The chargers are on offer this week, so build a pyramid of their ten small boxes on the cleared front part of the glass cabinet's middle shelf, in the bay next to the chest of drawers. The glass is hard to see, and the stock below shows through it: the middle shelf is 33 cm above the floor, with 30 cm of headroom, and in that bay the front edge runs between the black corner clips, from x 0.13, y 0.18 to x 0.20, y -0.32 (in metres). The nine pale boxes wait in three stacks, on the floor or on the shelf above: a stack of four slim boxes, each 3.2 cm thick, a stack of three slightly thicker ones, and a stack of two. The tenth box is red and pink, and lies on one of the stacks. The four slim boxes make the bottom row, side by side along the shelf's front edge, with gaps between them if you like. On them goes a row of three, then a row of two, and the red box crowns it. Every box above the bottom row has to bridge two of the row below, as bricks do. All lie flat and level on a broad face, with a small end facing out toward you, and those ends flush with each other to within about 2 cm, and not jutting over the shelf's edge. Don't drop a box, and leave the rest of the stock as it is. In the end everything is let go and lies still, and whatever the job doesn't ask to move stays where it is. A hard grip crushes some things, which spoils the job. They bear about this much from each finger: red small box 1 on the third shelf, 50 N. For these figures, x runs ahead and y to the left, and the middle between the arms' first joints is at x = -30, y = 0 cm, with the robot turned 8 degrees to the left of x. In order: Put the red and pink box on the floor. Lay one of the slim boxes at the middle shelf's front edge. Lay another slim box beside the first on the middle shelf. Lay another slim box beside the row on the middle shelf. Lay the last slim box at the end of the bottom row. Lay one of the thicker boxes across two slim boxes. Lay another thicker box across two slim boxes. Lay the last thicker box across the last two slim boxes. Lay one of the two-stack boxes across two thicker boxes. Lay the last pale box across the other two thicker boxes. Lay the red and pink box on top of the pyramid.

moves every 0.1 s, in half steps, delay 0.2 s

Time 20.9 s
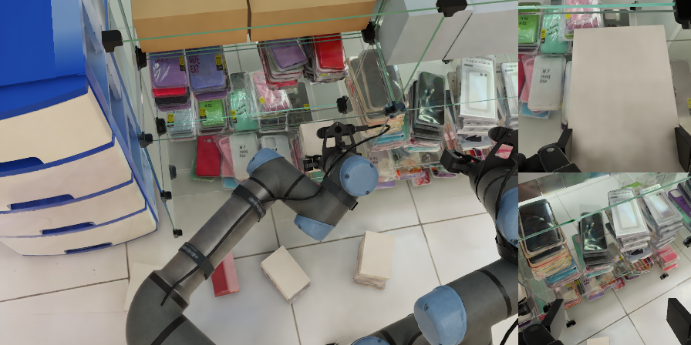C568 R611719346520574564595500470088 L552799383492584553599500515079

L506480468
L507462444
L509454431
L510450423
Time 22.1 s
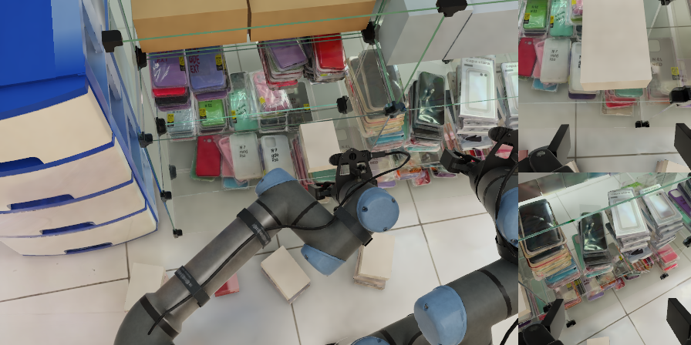C568 R611719346520574564595500470088 L555785360492585553599500515088

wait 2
L532542482496506500500
L608656427484522500500
L688796346468540500500
L643736373474532501500
L627756336472534501500
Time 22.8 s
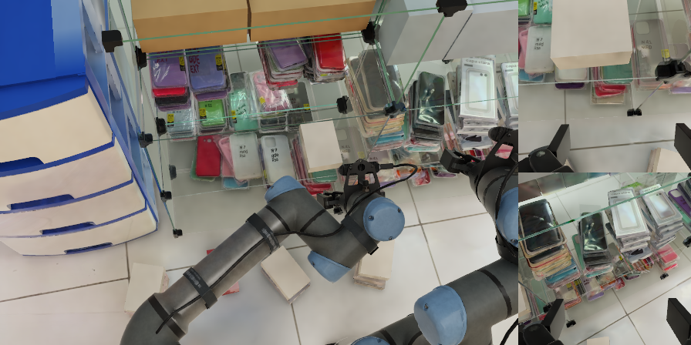C568 R611719346520574564595500470088 L567801352496587548600500507088

L603756315471534503500
L585722335475530503500
L539626400486516502500
L510546465496506500500
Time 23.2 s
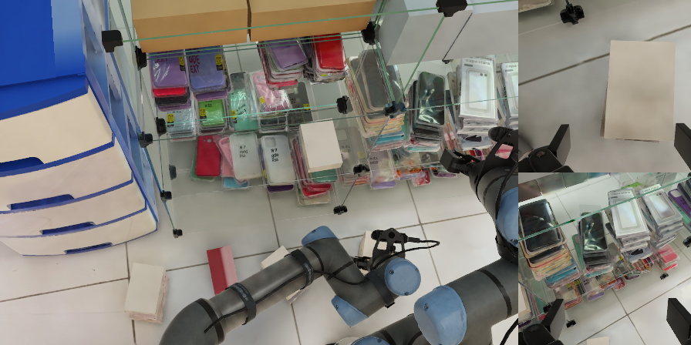C568 R611719346520574564595500470088 L591849320505595531599500484088

L508536471
L498504498
hold
hold
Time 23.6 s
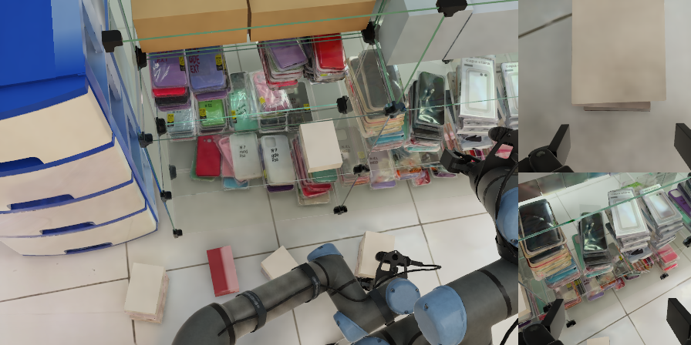C568 R611719346520574564595500470088 L594860312506596527598500480088

hold
L500512502
L500522504
L501530510504502500500
L501534512506502501500
L502526520510502499500
